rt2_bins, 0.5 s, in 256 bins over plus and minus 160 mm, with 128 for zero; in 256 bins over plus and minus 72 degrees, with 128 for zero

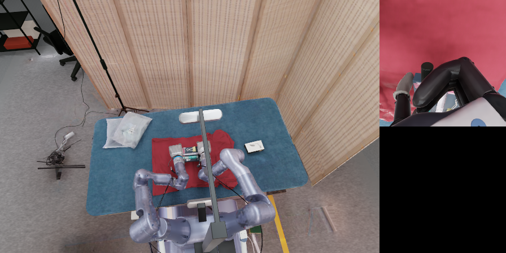R 456 -52 78, 1 25 -97, 100 0 1, 92, tips -12 79 141, -17 162 140, -22 84 85, -39 81 76, -54 84 60. L 456 71 75, 4 -35 -94, 99 12 0, 99, tips 9 76 142, 17 165 139, 25 83 89, 39 87 72, 55 88 60. Camera -138 48 1376, 53 -4 -85, -11 -99 -2

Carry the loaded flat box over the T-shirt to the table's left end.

0 129 127 129 127 128 128 72 128 128 128 128 128 128 128 128 128 128 128 128 128 128 128 126 107 128 128 128 118 2 128 128 128 128 128 128 128 128 128 128 128 128 128 128 128
